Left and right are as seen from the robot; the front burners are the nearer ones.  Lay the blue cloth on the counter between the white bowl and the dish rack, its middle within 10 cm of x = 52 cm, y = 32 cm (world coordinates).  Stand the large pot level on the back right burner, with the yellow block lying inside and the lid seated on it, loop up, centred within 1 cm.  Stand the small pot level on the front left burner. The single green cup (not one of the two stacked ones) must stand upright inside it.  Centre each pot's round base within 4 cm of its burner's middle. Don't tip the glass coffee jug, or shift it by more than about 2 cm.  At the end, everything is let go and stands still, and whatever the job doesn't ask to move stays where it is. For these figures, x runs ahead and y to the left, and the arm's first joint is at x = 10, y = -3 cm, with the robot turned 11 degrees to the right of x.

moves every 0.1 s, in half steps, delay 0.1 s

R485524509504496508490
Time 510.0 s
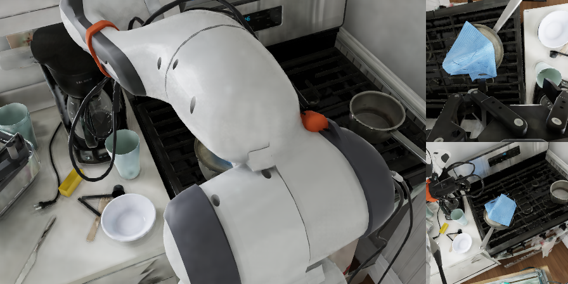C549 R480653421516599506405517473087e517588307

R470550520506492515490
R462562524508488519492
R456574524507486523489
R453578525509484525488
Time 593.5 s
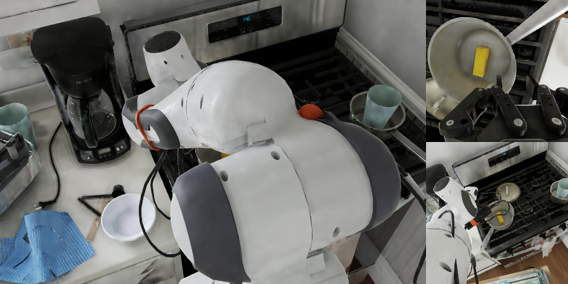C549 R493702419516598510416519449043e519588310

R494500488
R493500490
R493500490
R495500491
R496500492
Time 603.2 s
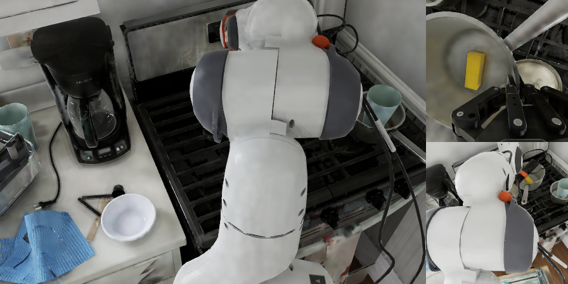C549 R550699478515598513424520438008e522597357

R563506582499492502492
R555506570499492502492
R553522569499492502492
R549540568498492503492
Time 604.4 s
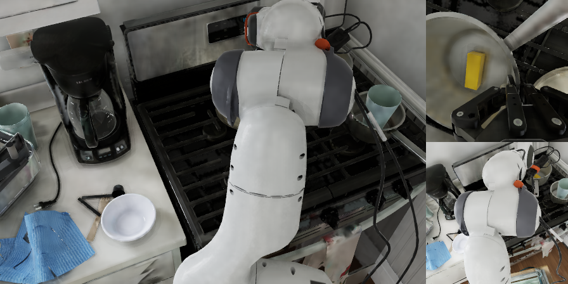C549 R566712495515598511429519433008e527613377

R507524518
R505522516
R505522516
R505522516
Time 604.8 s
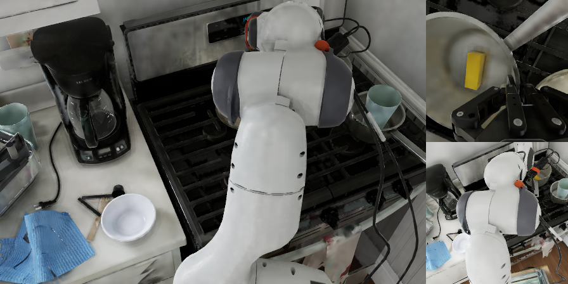C549 R566716495515598511429519432008e528614378

R503518515
R503512515
R502508514
R502504514
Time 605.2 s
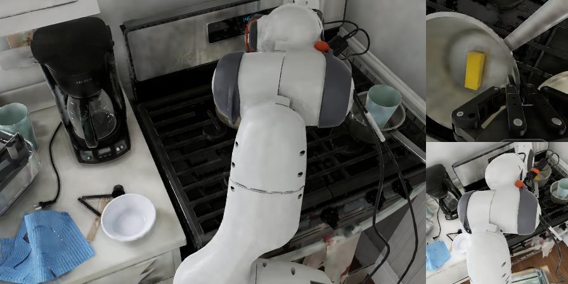C549 R566718496515598511429519432008e528615379

R503502512
R503504512
R504504511
R504504508
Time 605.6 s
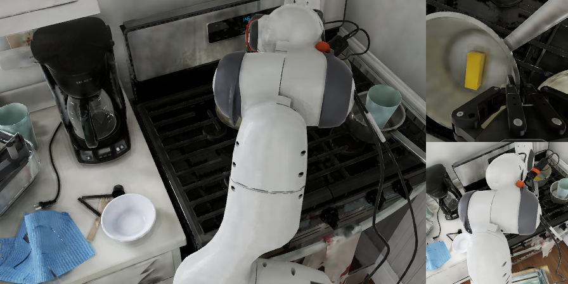C549 R566718496514598512429519433008e528615379

R502504504
hold
hold
R496500499
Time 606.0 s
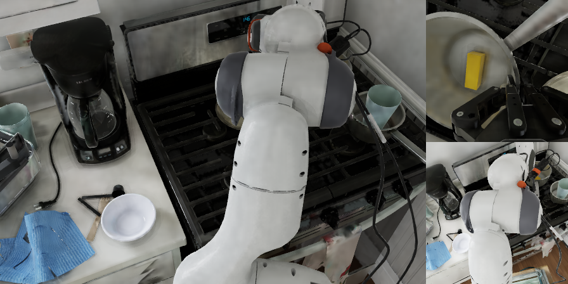C549 R567718498514598513429519433008e529616379

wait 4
R500500497500500500532
R500502497500500500532
R500502497500500500531
R499508489497502500522
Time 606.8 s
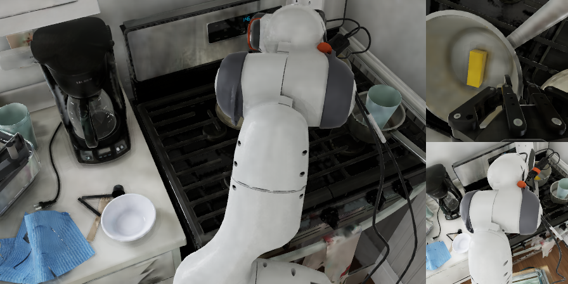C549 R567717499514598515429520433022e529616379

R498518483494502501513
R496522482
R496520482
R498516486
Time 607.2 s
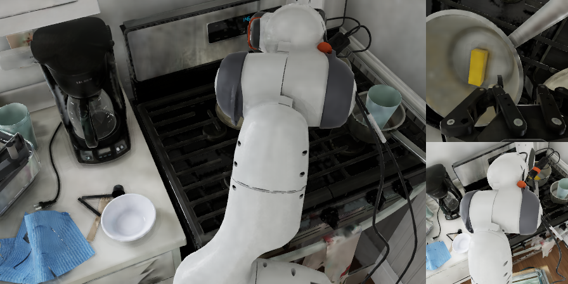C549 R567717499514598515429520433040e529616379

R499510492
R500504497
hold
hold
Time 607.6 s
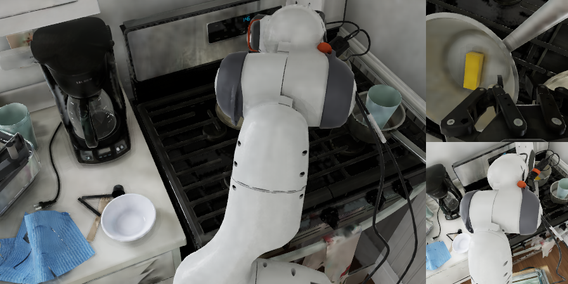C549 R567719497513598513429519432040e529616379

hold
hold
hold
hold
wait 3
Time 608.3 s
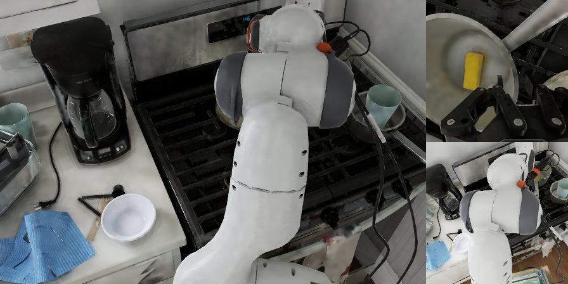C549 R567719497514598513428519433040e529615379

hold
R495460496
R487424490
R468402483503506502500
R452394473504514505500
R446418469508526509500
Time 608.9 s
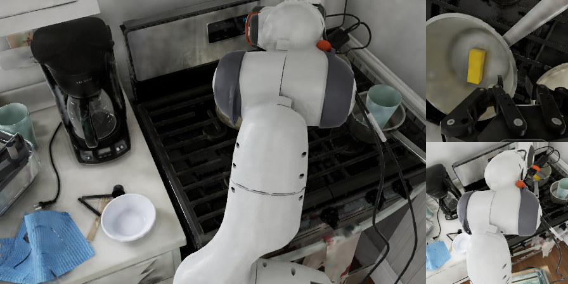C549 R565711498513598513427519434040e528613377

R444448465510536513500
R442478460512544517500
R439494461513546520500
R437496464515548519500
